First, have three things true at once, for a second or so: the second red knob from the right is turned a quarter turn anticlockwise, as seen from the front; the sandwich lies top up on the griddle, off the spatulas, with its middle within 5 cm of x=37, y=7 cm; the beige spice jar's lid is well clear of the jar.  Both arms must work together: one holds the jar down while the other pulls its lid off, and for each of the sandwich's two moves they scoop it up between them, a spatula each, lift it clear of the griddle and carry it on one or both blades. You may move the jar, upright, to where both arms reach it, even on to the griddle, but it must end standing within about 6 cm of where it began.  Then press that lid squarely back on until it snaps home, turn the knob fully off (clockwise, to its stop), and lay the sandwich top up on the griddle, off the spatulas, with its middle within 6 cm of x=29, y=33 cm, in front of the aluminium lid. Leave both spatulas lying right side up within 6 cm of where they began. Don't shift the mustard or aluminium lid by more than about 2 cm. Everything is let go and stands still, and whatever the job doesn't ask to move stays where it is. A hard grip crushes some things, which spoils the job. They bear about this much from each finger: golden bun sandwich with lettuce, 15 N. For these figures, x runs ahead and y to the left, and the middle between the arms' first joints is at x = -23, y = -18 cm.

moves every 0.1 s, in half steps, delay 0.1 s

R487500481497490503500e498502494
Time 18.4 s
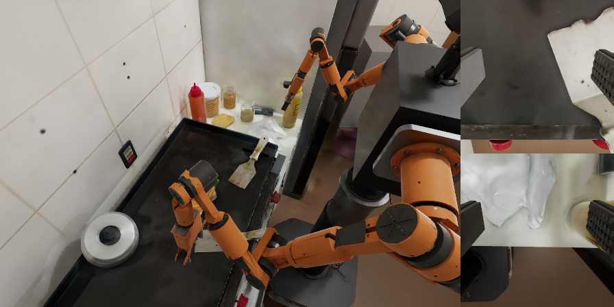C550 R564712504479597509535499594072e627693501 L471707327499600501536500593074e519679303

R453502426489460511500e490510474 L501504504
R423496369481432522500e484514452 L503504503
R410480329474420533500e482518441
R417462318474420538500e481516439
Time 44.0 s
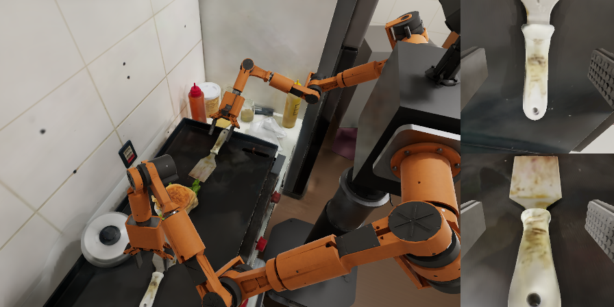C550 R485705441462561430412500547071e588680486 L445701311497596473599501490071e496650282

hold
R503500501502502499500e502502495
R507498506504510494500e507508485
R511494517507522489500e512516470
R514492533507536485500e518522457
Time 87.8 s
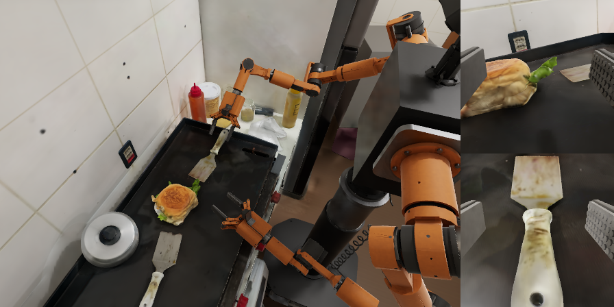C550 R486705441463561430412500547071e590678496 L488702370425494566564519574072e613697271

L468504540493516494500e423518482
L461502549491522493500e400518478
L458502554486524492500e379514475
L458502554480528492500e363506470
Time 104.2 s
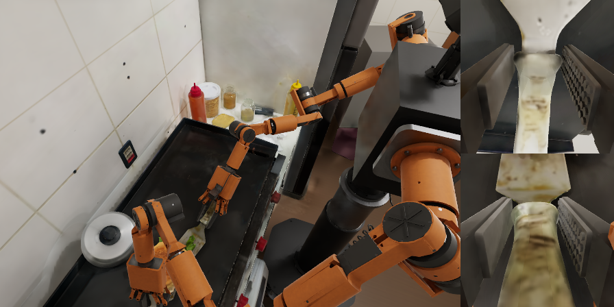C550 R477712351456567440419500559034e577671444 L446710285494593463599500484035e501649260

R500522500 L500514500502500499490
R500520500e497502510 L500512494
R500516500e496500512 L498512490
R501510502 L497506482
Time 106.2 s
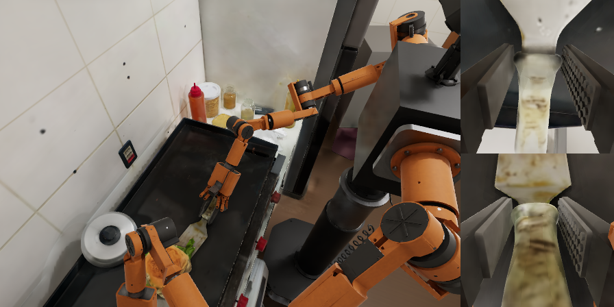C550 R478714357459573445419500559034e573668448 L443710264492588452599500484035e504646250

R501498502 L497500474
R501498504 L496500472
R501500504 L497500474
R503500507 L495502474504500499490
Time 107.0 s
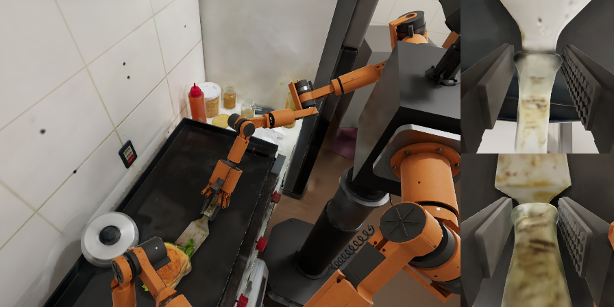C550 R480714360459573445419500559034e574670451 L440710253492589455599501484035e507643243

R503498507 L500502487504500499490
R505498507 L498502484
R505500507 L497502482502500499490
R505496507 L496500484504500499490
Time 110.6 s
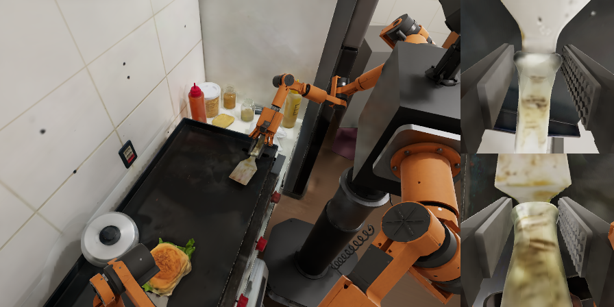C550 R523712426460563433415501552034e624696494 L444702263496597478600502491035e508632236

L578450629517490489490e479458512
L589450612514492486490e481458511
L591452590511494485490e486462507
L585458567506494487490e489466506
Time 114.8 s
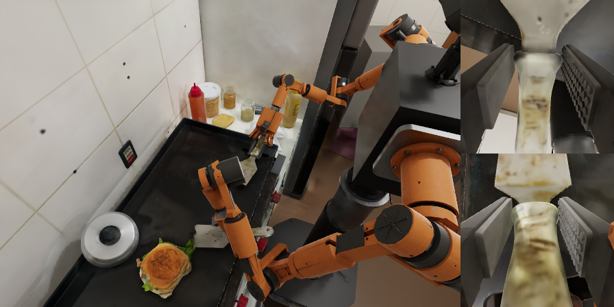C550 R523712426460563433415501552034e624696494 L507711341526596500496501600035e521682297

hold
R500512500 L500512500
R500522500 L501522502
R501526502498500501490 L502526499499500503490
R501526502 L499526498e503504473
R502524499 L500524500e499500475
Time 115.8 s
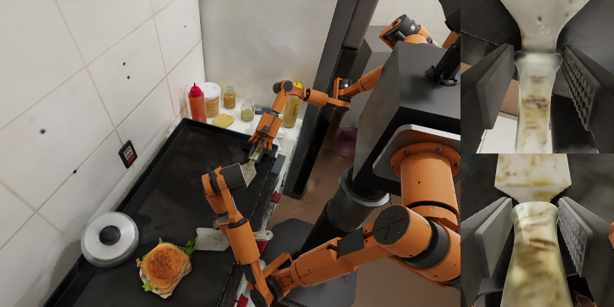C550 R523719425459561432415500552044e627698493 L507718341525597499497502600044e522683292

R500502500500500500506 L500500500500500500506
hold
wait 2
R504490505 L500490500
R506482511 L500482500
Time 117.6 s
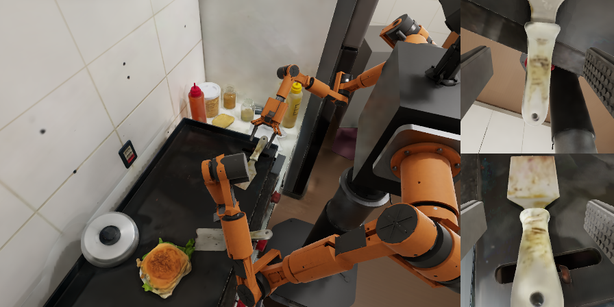C550 R527705433458561433415500552070e627695499 L508704341525597499496502600066e514676293

L500496500500500500505
L500496500e483484478
L500496500e482480475
L499496498
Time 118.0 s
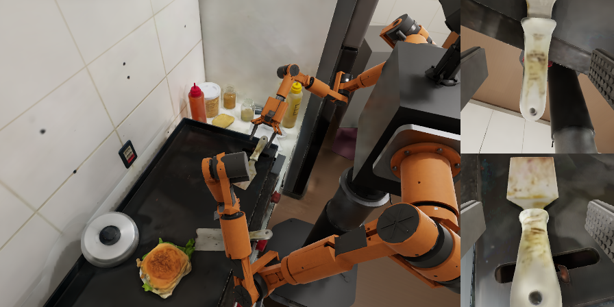C550 R527705433458561433415500552071e627695499 L508703341525597499496502600070e512674292

L500494500
L500494500
L500496500e489488487
L500496500e487486483
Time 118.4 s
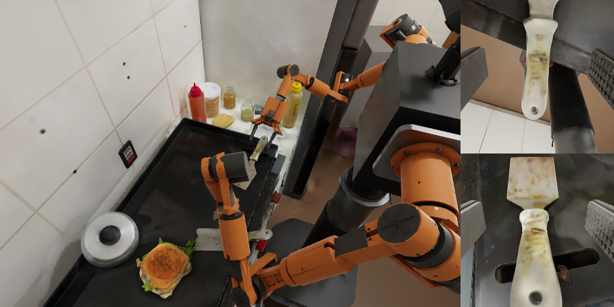C550 R527705433458561433415500552071e627695499 L508702341525597499496502600070e511673290

hold
hold
hold
hold
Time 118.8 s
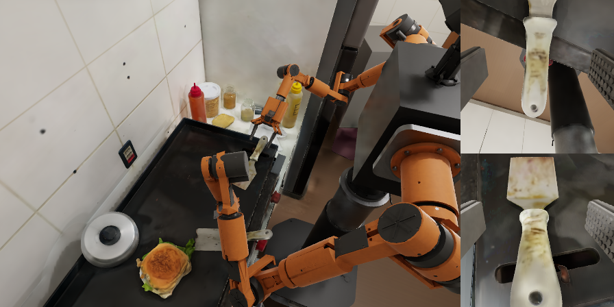C550 R527705433458561433415500552071e627695499 L508701341525597499496502600070e509671289

hold
hold
hold
hold
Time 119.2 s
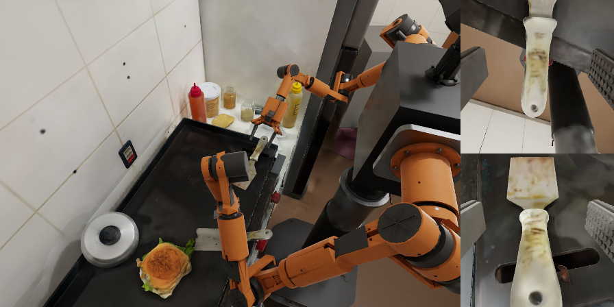C550 R527705433458561433415500552071e627695499 L508701341525597499496502600070e509671289

hold
hold
hold
hold
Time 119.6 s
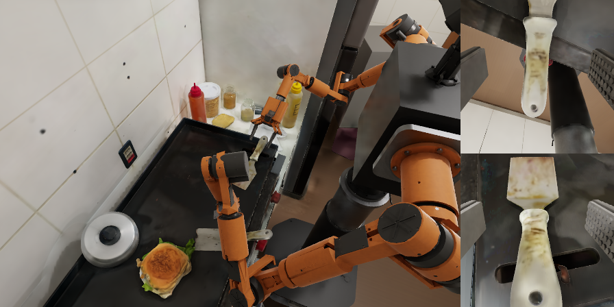C550 R527705433458561433415500552071e627695499 L508701341525597499496502600070e509671289

hold
hold
hold
hold
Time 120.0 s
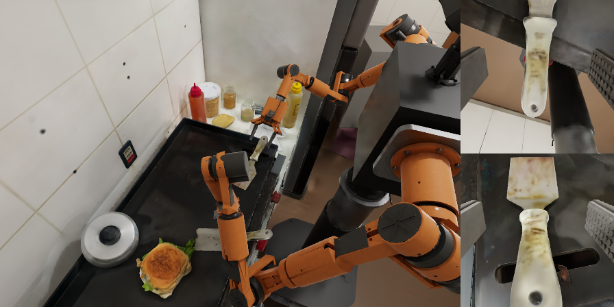C550 R527705433458561433415500552071e627695499 L508701341525597499496502600070e509671289

done
